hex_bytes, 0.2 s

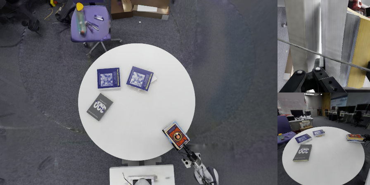R 412 1116 -363, -57 6 82, -6 -100 4, 57. Camera 1168, 0 99 10, 100 0 0

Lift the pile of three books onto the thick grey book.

8017F98017FD7FF814CBD
